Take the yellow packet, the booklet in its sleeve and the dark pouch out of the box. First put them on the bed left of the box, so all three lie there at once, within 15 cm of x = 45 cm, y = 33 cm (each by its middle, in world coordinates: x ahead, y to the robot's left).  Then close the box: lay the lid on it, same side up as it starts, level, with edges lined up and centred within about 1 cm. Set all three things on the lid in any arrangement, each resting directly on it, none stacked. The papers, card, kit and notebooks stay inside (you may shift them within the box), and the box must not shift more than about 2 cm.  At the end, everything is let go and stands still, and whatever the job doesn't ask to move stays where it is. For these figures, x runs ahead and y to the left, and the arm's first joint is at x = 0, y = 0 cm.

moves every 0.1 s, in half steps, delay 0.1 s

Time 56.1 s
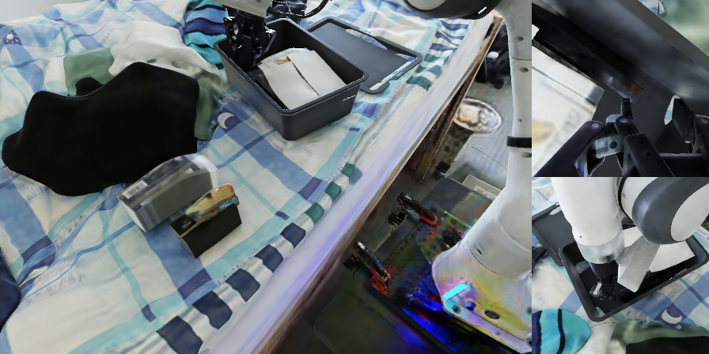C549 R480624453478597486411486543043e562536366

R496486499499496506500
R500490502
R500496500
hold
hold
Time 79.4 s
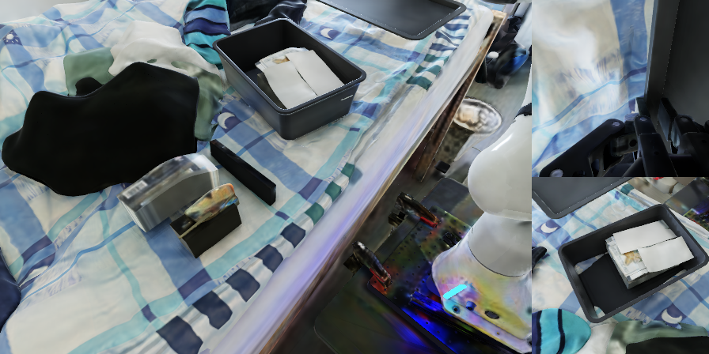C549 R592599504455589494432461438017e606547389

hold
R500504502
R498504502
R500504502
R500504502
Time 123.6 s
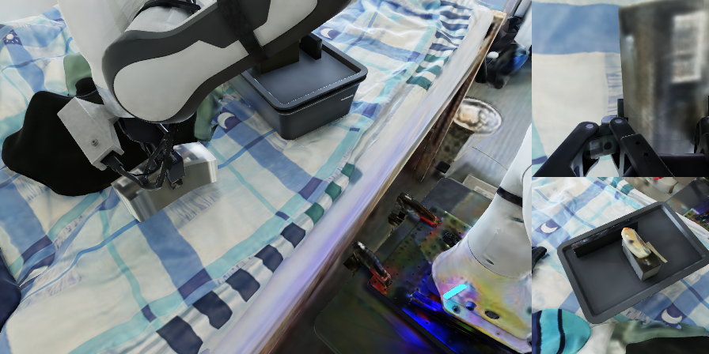C549 R450613349498600501437498578050e567519331

R553340568497504495490
R572366597497506495490
R591418625495508495490
R601458643495510495490
R607488647495510495490
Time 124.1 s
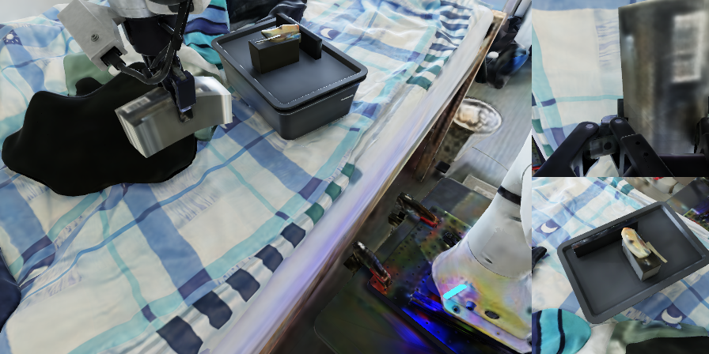C549 R462589368498600503443497582050e577515330

R611504645495510495490
R619508635495508495490
R623506627495506497490
R631504615496504499490
R639502606496502499490
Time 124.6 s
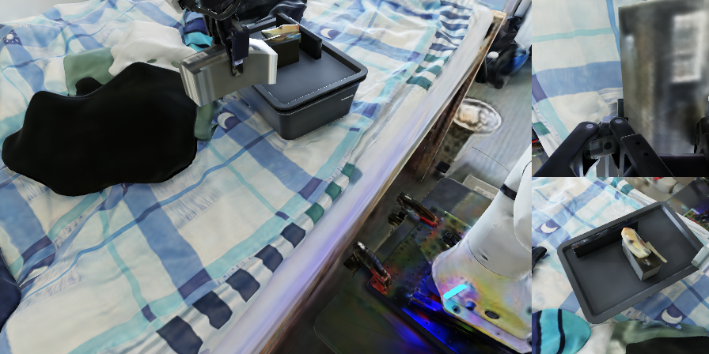C549 R484590397500600501450499587050e584514331

R648502596
R651502588
R643502577
R631502568
R600516549
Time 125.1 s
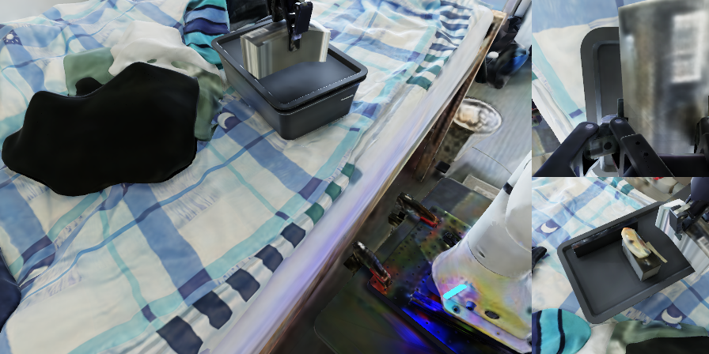C549 R511590415500600500452500588050e593512330

R572532535
R539548518502494500490
R517560508502494498490
R504554503502494498490
R502544502500494498490
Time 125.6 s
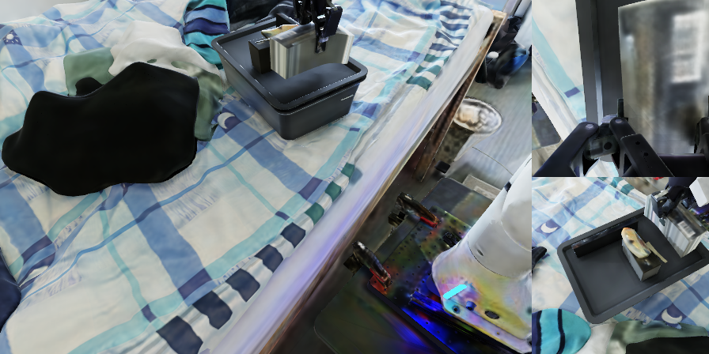C549 R521598419499600500452500588050e596512328

R499526506500494498490
R498512508502494498490
R496504509502494498490
R496502509502494498490
R498500510500494498490
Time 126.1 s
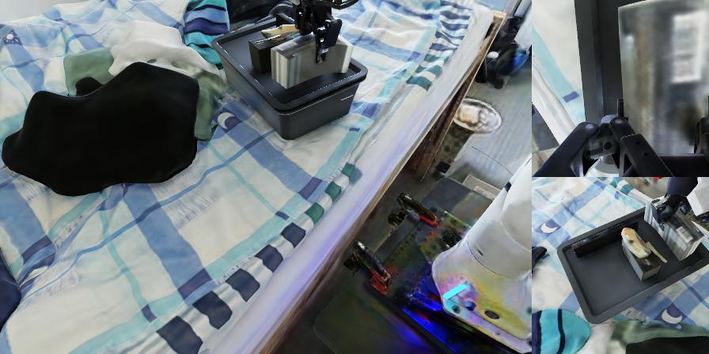C549 R521601419499600500452500588050e596512328

R498500508500494498490
R498500508
R498500508
R498500508
R498500508
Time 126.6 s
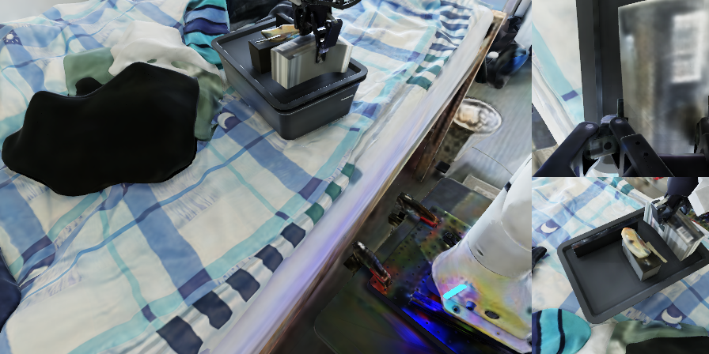C549 R521601419499600500450500587050e596512329

R498500508
R497498505
R497498504
hold
hold
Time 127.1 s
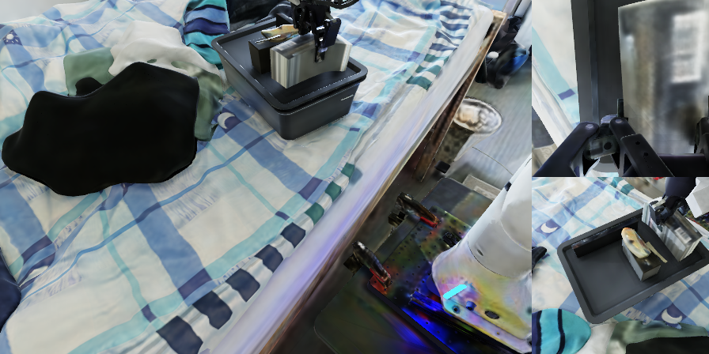C549 R520601420499600500450499586050e595512329

R503500496
R503500496
R503500496
R503500496
R503500496
R503500496
R503500496
R503500496
R503500496
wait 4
R500498498500500500526
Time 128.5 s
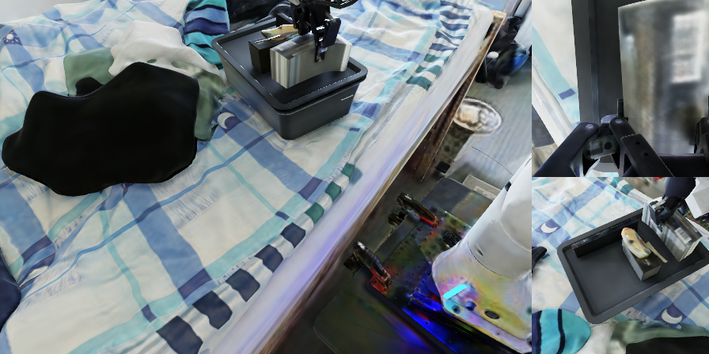C549 R520601420500600500450500586050e595512329

R500498498500500500526
R500498498500500500526
R500498498500500500519
R500500498500500500510
hold
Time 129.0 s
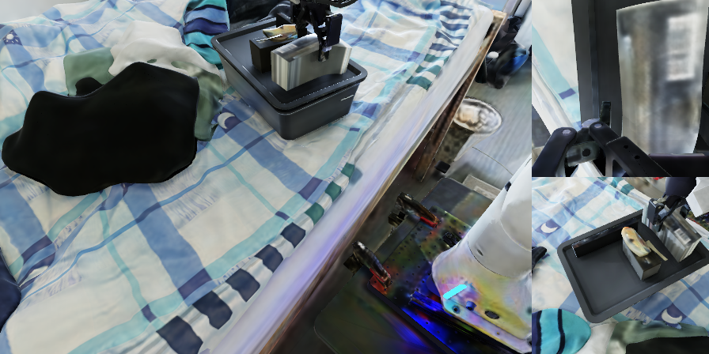C549 R521601420499600500450500586076e595512329

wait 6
R500490500
R500476500
R502442498
R502408498
R510396490
R518396483
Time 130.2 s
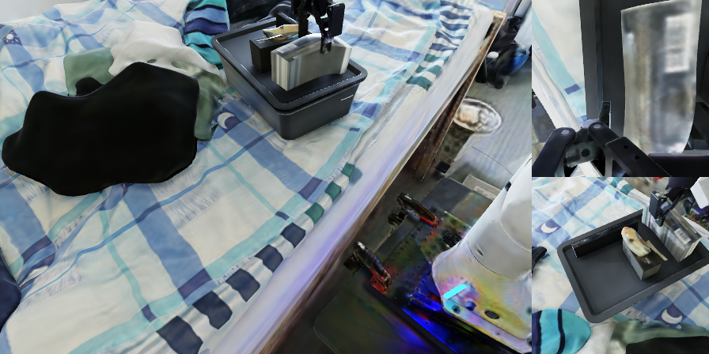C549 R521592419500600499450500586077e597512328

R518422481
R516444483
R508470491
R502488498
R499496504
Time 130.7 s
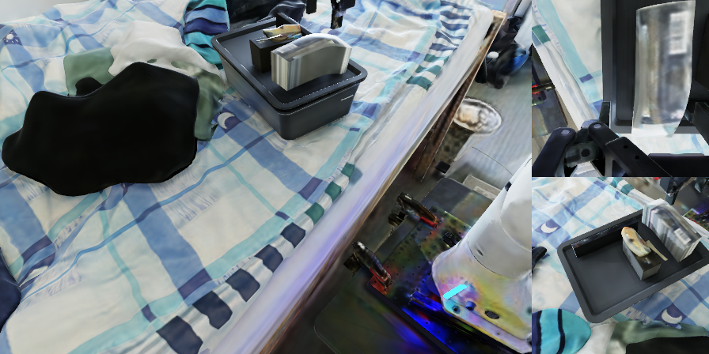C549 R524581416499600500449500586077e601511324

R497500504
R497500505
R497500505
R497500505
R497500505
R497500505
R497500504
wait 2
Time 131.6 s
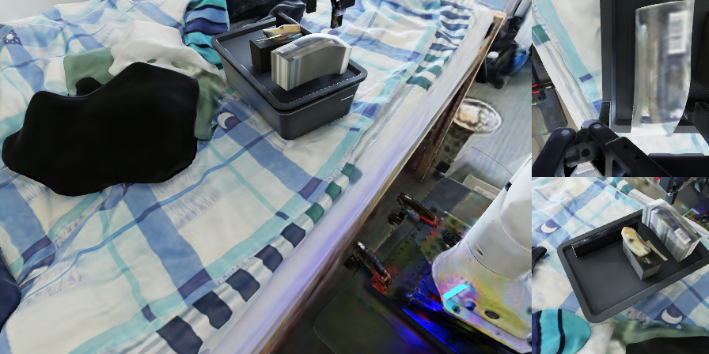C549 R524581416499600500450500586077e600511324

hold
hold
hold
hold
hold
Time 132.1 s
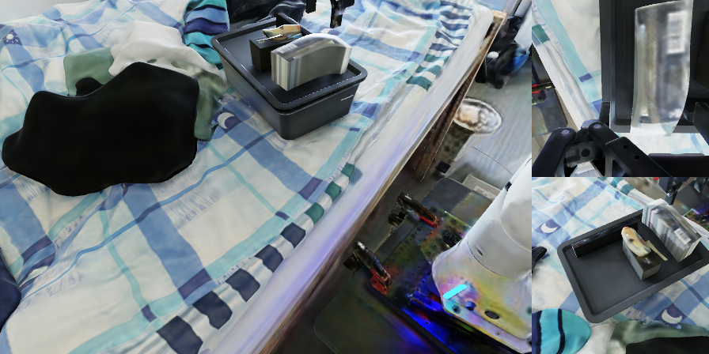C549 R524581416499600500450500586077e600511324

hold
hold
hold
hold
hold
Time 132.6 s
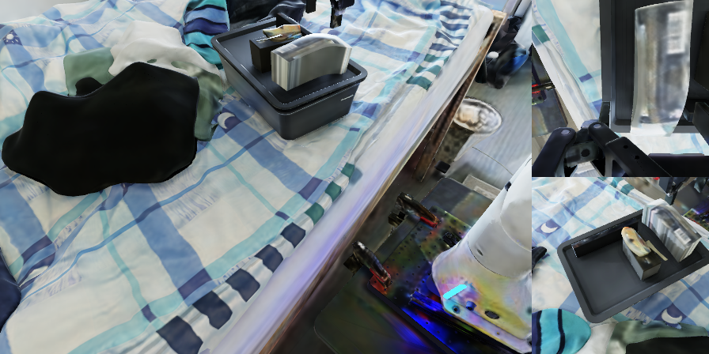C549 R524581416500600500450500586077e600511324

hold
hold
hold
hold
hold
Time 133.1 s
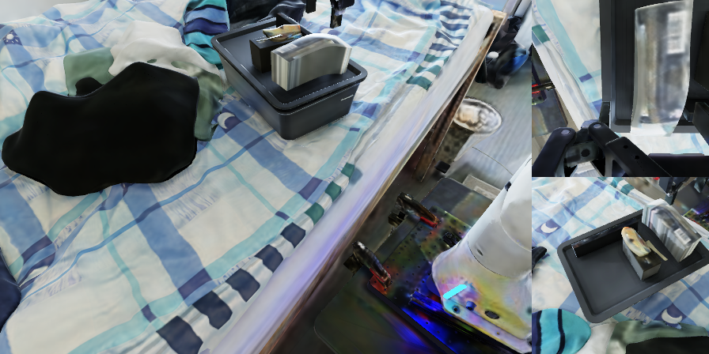C549 R524581416500600500450500586077e600511324

done
